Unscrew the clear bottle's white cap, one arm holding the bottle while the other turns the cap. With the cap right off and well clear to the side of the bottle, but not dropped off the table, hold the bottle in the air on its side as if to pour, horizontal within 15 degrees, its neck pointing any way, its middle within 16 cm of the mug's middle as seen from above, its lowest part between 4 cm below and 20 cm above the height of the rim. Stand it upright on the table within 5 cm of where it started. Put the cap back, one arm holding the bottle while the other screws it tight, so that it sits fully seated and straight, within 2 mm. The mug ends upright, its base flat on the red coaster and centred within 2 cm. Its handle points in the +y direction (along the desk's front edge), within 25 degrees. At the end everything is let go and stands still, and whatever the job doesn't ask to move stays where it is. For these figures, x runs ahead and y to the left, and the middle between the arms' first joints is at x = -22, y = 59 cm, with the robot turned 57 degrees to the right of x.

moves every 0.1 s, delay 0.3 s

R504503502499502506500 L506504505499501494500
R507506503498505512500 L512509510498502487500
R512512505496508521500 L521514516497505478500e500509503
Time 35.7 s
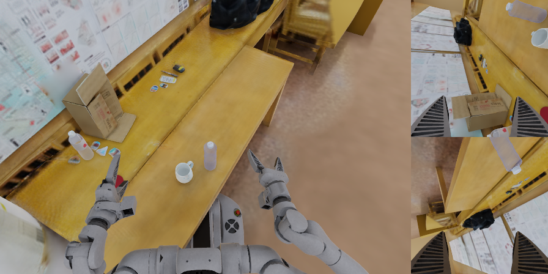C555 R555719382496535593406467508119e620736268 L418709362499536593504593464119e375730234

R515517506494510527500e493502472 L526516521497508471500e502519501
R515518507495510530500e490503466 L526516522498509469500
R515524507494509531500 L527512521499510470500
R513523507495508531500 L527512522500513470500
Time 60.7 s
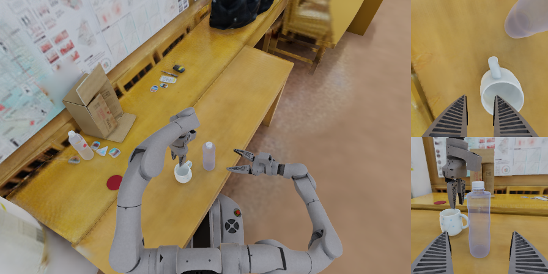C555 R528786414409522535536501593109e607770299 L458795413485599493569506428048e455680350

L497515496
L499509497500500501460e506502499
L500504498500500501460e507501498
L501500501500501500471
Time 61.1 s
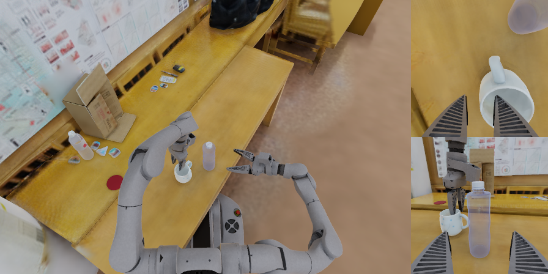C555 R528786414409522535536501593109e607770299 L457803413485599494569506428048e455683351

L500500500500501500494
L499500501500501500494
L499500501500501501494
hold
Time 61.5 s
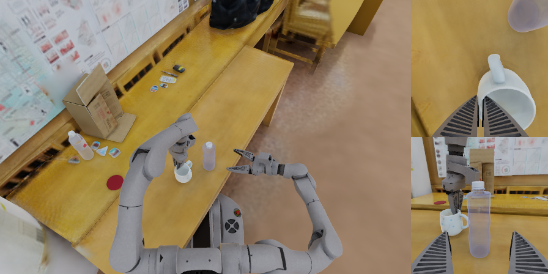C555 R528786414409522535536501593109e607770299 L457805412485599493569506428007e456683351

hold
hold
hold
hold
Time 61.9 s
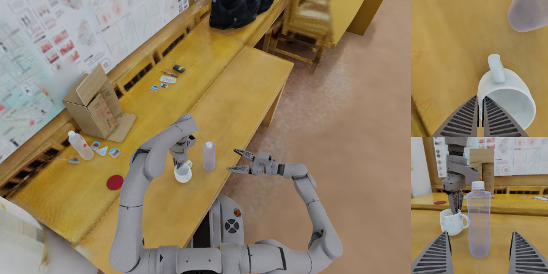C555 R528786414409522535536501593109e607770299 L457805412484599493569506428007e456683351

hold
L496490499
L492481499
L490475502500513500494
L489474505501526500494
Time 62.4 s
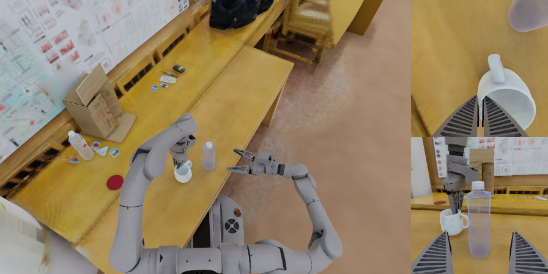C555 R528786414409522535536501593109e607770299 L457805412484599493568506427007e456682351

L492476504500530499494
L492477503500529499494
L488480502500528499494
L487481501500528499494
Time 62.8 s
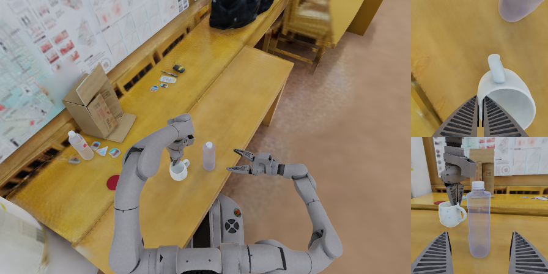C555 R528786414409522535536501593109e607770299 L453798413482598496555507417007e453676347

L485483499500528499494
L484484497500528499494e460479484
L483485495500528498494e455483485
L483488493499528498494
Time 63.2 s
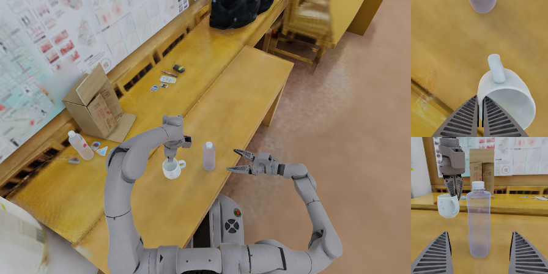C555 R528786414409522535536501593109e607770299 L447789414482598504512506401007e443664340

L481489492499528499494
L480489491499528499494
L479490490500528498494e453496482
L479491489500528498494e450501482
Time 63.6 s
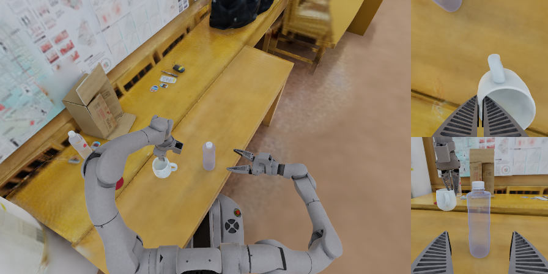C555 R528786414409522535536501593109e607770299 L440785414485598510477506403007e430658335

L478494487499528498494
L477495486499528498494
L476495486499528498494
L476495487500528498494e453519484
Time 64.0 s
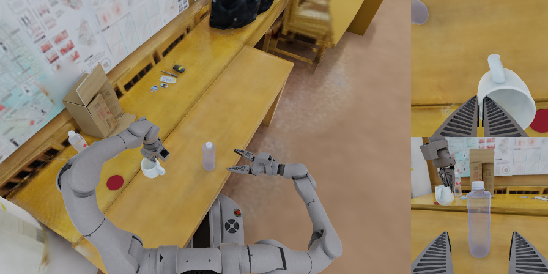C555 R528786414409522535536501593109e607770299 L429781410490598516437506423007e412657327

L475496487500527498494e452524485
L475499485499527498494
L474501485499527499494
L474501485499528498494e468528491
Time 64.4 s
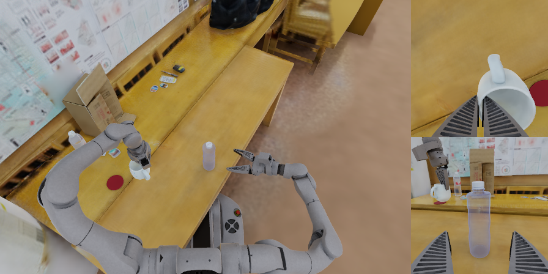C555 R528786414409522535536501593109e607770299 L418780405497598517411505454007e397661320

L473502484499528498494e468532493
L471508481498526498494
L472510479498526498494
L472511478497527499494
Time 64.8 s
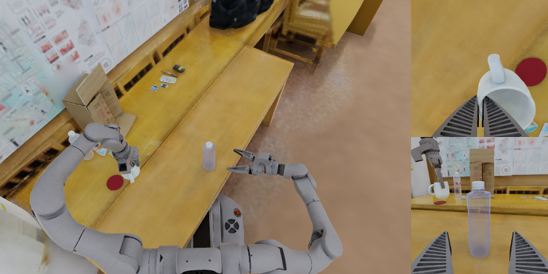C555 R528786414409522535536501593109e607770299 L407778401503598518400505492007e384669316

L470505480498531499494e499489482
L465502478499537500494e497490476
L463502474498539500494e495492476
L464501474497541500494e495493476
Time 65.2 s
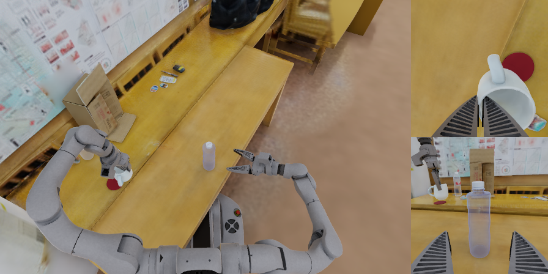C555 R528786414409522535536501593109e607770299 L398782397509598516402506520007e379675313

L466500472497537500494e494496479
L468502470495532501494e493500482
L478500473495523501494e495501486
L491499482497513500494
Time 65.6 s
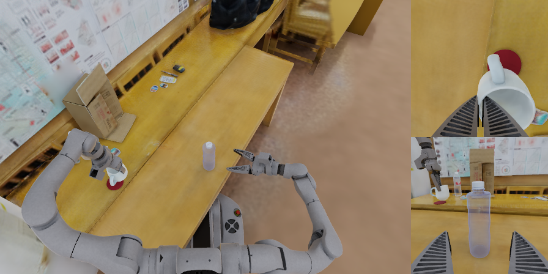C555 R528786414409522535536501593109e607770299 L390785396513598516409505542007e378673309

L502497495500504499494
L504498500
L502500499
L502500499
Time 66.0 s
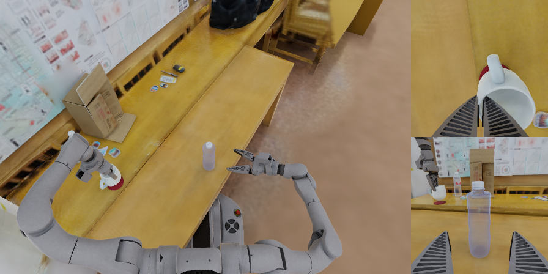C555 R528786414409522535536501593109e607770299 L382786388514599509421506561007e377674305

L502500499
L502500499
hold
hold
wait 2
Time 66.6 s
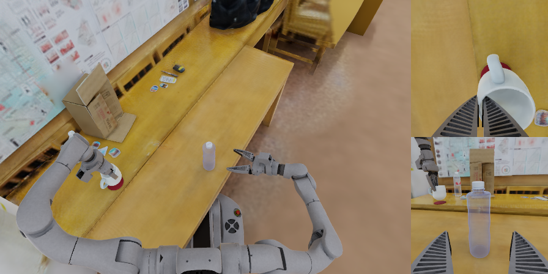C555 R528786414409522535536501593109e607770299 L383785388515599509421506562007e376674305

L500507500
L499513500501500500494
L498515500
L499512500
L498508501
L499507500
L498504500
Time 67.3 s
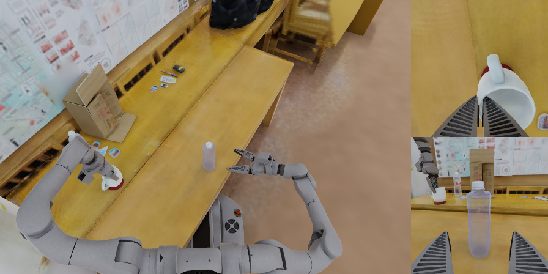C555 R528786414409522535536501593109e607770299 L383789388515598510422506562007e375676305

L498502500
L498502500
L498502500
L498502500
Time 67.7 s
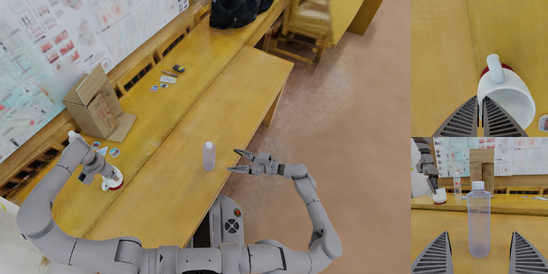C555 R528786414409522535536501593109e607770299 L383791388515598510422506562007e375677305

L498502500
L498502500
L498502500
L498502500500500501530
L498502500500500501530
L498502500500500501524
L499501500500500501505
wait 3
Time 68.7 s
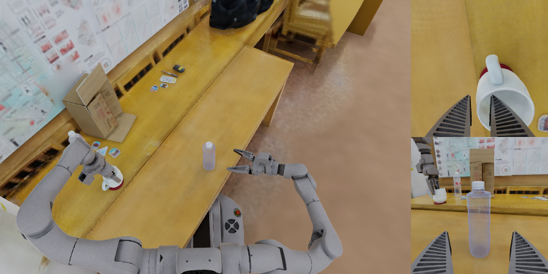C555 R528786414409522535536501593109e607770299 L383791388515598510422505562035e375677305

L499491499
L498482498
L496469497
L494461496
L495458492
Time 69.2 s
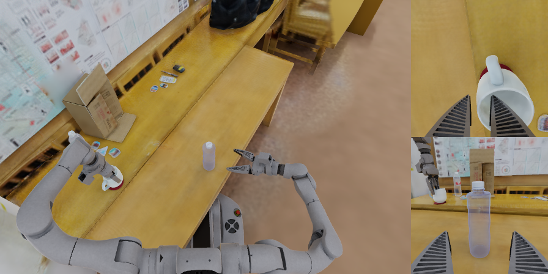C555 R528786414409522535536501593109e607770299 L383791388514598510422505562035e375677305

L498459487
L501468487
L502478489
L504488493
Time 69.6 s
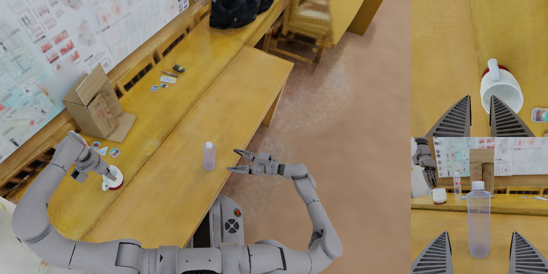C555 R528786414409522535536501593109e607770299 L382777384514599509422506562035e378670300

L503495496
L503499497
L503500497
L502499498
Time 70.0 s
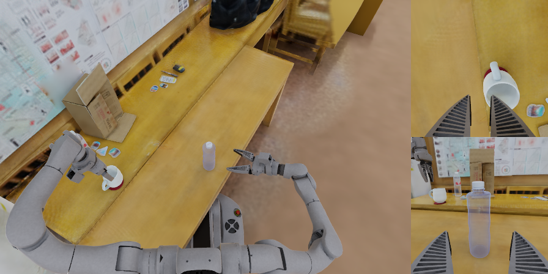C555 R528786414409522535536501593109e607770299 L382770381512599510421503562035e379666294

L502499498
hold
hold
hold
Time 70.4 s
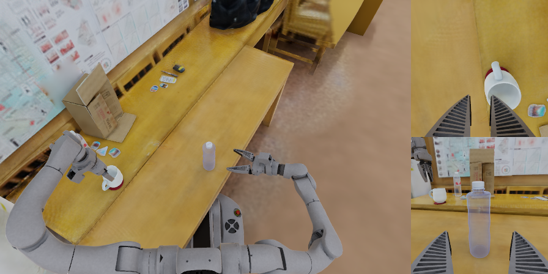C555 R528786414409522535536501593109e607770299 L382769381513599510421504562035e379666294

hold
hold
hold
hold
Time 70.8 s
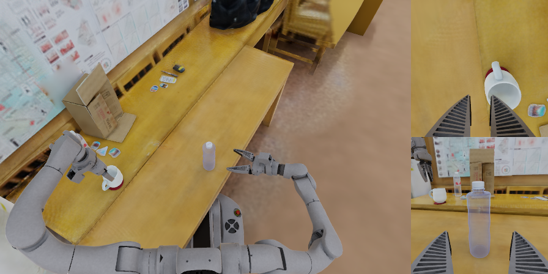C555 R528786414409522535536501593109e607770299 L382769381513599510421504562035e379666294

hold
hold
hold
hold
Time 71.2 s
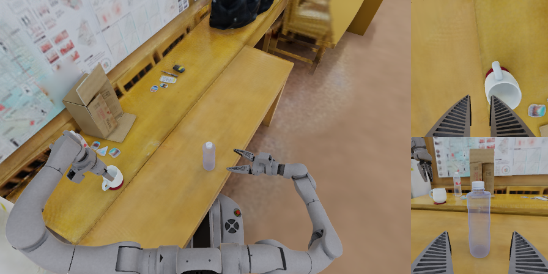C555 R528786414409522535536501593109e607770299 L382769381513599510421504561035e379666294

hold
hold
hold
hold
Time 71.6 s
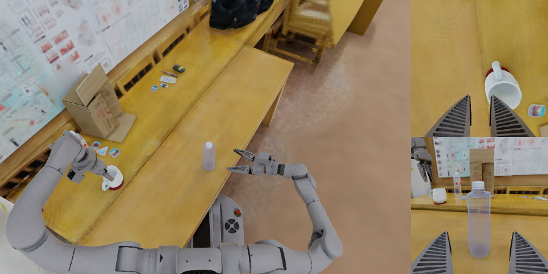C555 R528786414409522535536501593109e607770299 L382769381513599510421504561035e379666294

done
